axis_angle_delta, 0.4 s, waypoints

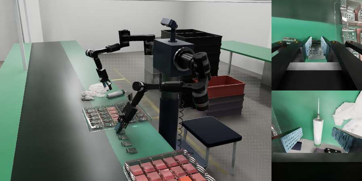R 406 -408 105, -32 -12 -94, 33 -94 0, 78. L 505 221 27, 50 -13 -86, -1 -99 14, 27. Camera 914 1670 859, -33 -88 -34, -94 35 0

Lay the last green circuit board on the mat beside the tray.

right position: 0.1 -0.2 0.0; rotation: -0.12 0.03 -0.99 0.6; gripper: 8.0
left position: 0.0 0.0 -0.1; rotation: -0.69 -0.12 0.72 0.2; gripper: 4.2
